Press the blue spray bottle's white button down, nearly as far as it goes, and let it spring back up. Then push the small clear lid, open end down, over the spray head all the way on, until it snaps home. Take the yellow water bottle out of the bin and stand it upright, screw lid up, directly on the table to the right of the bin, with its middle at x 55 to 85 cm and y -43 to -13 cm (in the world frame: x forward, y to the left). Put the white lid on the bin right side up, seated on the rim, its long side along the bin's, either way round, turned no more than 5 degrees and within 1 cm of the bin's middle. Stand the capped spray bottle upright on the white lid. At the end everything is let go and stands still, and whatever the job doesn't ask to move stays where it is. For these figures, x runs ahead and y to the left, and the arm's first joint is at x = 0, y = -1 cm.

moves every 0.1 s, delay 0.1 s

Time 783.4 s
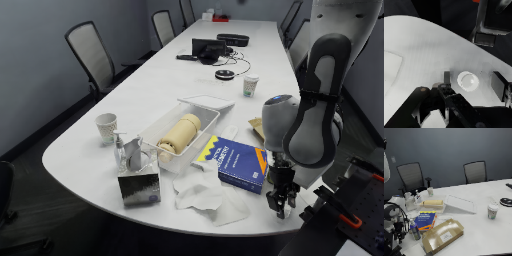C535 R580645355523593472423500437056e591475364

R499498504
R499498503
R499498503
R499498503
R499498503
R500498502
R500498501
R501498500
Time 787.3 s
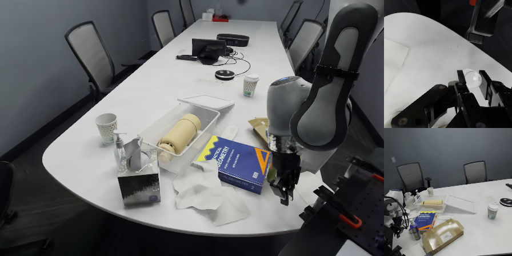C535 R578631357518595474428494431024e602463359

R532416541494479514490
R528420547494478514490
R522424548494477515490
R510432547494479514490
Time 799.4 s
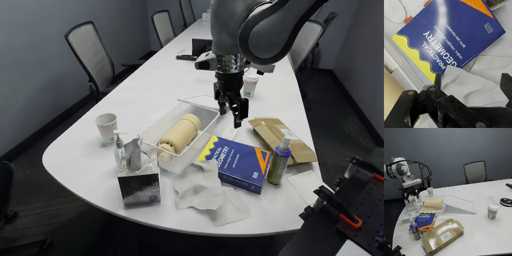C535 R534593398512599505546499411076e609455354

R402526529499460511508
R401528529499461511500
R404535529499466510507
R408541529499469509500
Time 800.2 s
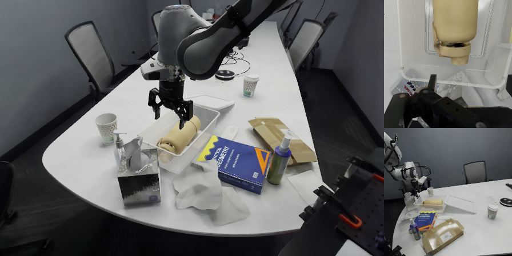C535 R487606408490599503589510455088e591482371

R489528513
R501517510
R504510509503500499500
R504507509503500499500
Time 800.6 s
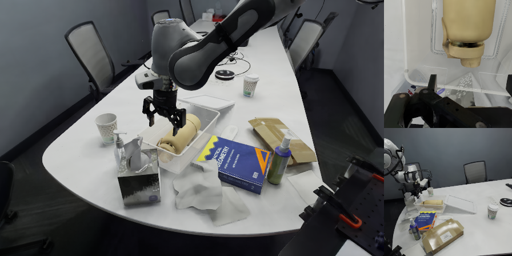C535 R483612409490599502589510456088e587491372

R504507509503500499500
R504507509503500499500
R504507509503500499500
R504507509503500499500
R503507507
R501506504
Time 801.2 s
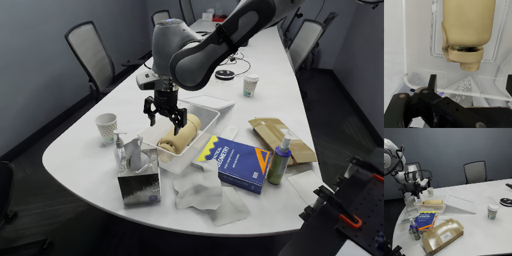C535 R484613410491599503590510457088e587491373

R498505501
R497504499
R496503499
R497502499
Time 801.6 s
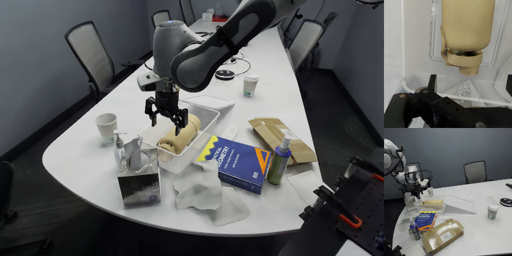C535 R485614411491600504590510457088e587491373

R498500500
R498500501
R499499502
hold
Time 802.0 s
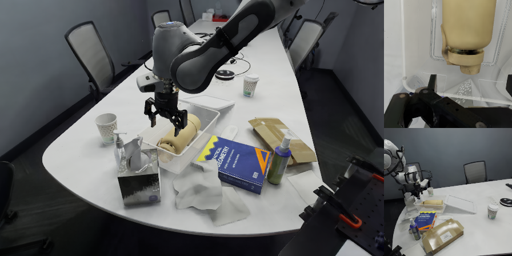C535 R484614411491599504590510457088e587491373

hold
hold
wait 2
R496512499
R491523499
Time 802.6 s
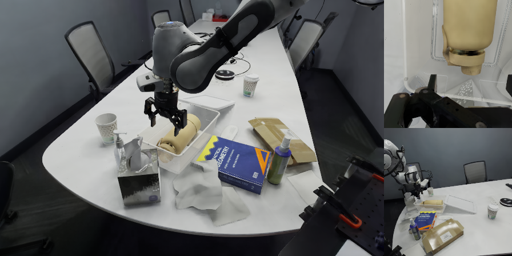C535 R484614411490599504589511457088e587492373

R491538497
R492548496
R493550498
R493548501
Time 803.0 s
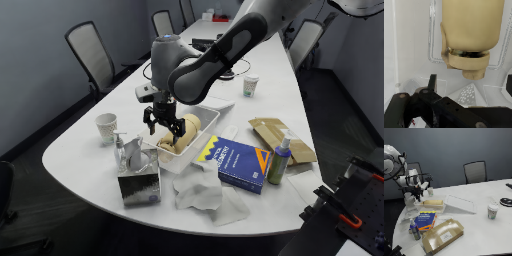C535 R483624410491600504590510457088e584498373

R492538504
R492529505
R492523506
R493520505
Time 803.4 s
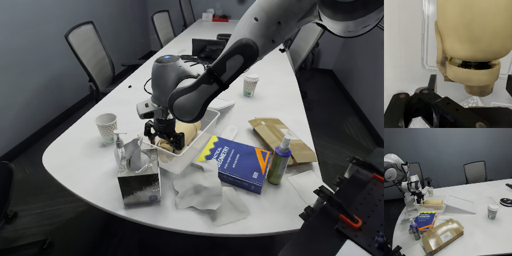C535 R482636409491600504590509457088e581508373

R494519505
R494520504
R494518504
R494515504
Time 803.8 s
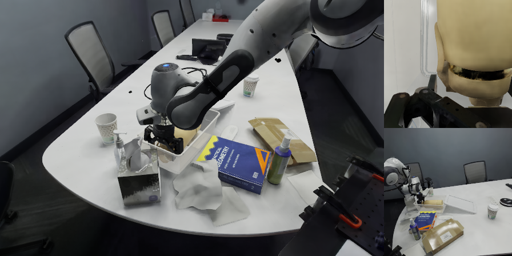C535 R481642410491600504589510456088e579513372

R493512504
R493509505
R498504503
R503499501
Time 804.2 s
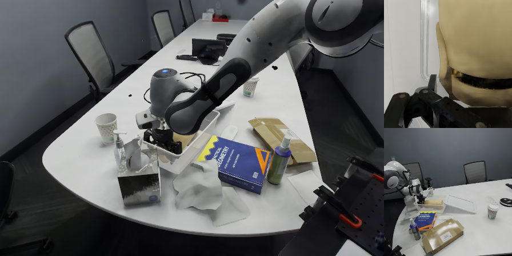C535 R480646410491599504589510455088e578518371

R504497501
R504497500
R504497500
R504497500
R504497500
R504497500
R504497500
R504496500
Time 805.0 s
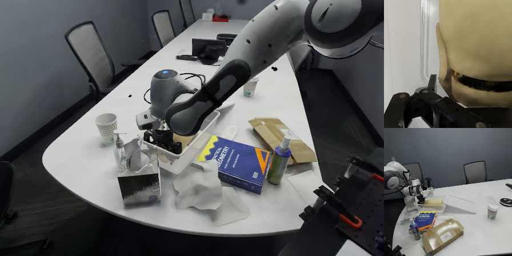C535 R480646411490599505589511456088e578518371

R504496499
R503496499
R502497499
R501499498
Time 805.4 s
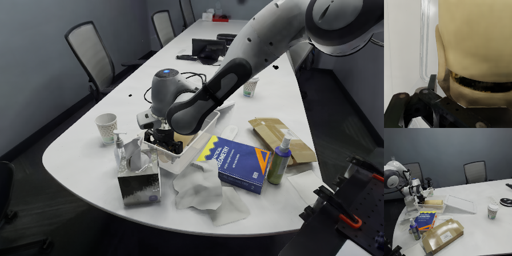C535 R480645411490599505590511457088e579517372

hold
hold
hold
hold
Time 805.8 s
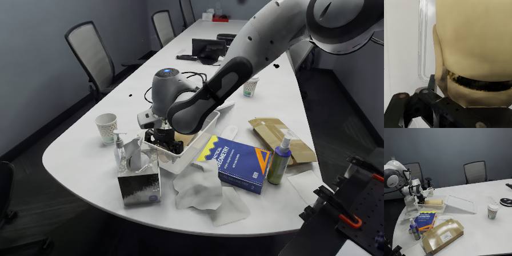C535 R481645411491599505590510457088e579516372

hold
R494502503
R490503506
R495501507
R501500508
R503502505
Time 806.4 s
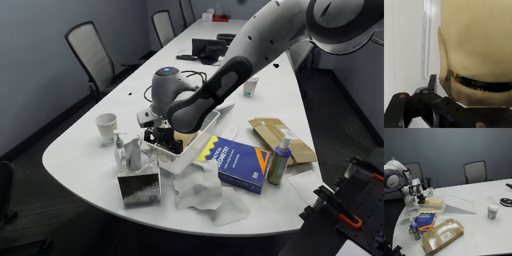C535 R480644412490599505590511457088e579516372

R502502504
R495507504
R489512504
R490514502
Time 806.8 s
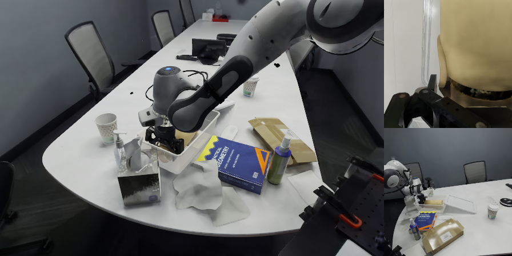C535 R481644413490599505590511457088e579517373

R491517501
R497513499
R502508496
R502505497
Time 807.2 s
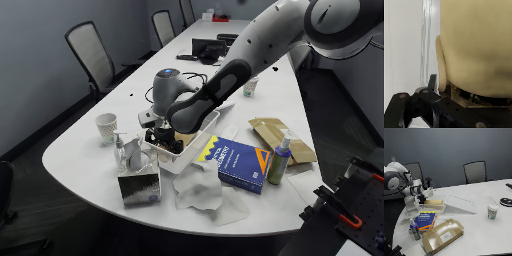C535 R481646414490599505590511457088e579519372

R502505497
R502505497
R502505497
R502505497499500499460
R502505497499500499460
R502505497499500499460
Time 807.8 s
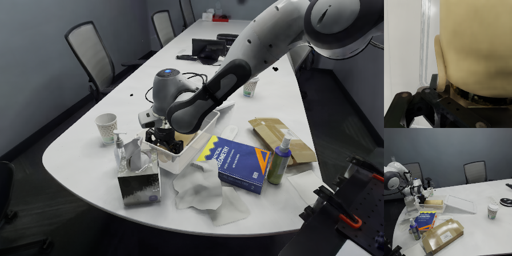C535 R481646413490599505590511457083e579519372

R502505497500500499460
R501505497499500500460
R501505497500500500460
R501505497
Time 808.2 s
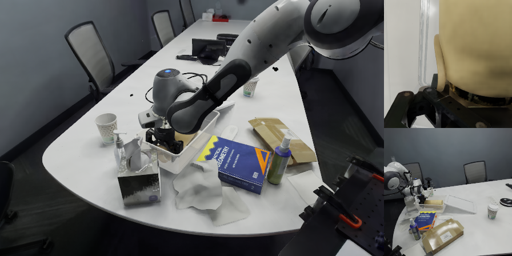C535 R481646413490599505590511457081e579519372

R501505497
R501505497
R501505497
R501505497
R501505497
R501504497
R501504497
R501504497
R501504497
R501505497
R501504497
R501504497
R501504497
R501504497
R501504497
R501504497
R501501498
R501497499
R501493499
R501490500
R501486500
R501482501
R501477504501500499490
R502471507502501499490
R503464512504501498490
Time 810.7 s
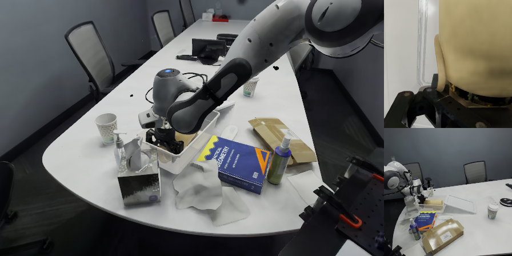C535 R481646412491599504590510457081e579517372

R504457516506501498490
R504454519507502497490
R505452521509502496490
R503457519508502496490
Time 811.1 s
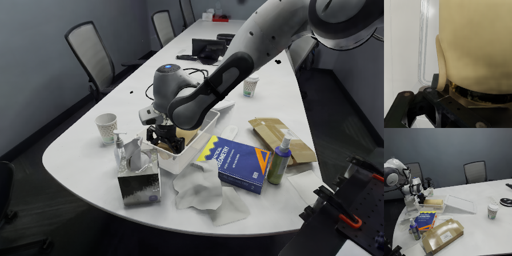C535 R483642413492600506590510458081e580514372

R501463516507502497490
R499469513506502498490
R498473512506502498490
R498474512506501498490
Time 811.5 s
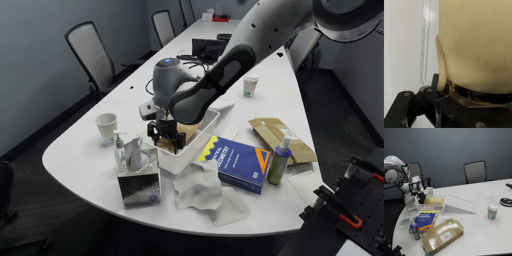C535 R484639415493600507590509457081e580510372

R497474513506501499490
R497475511505501499490
R498482508504501499490
R500491504
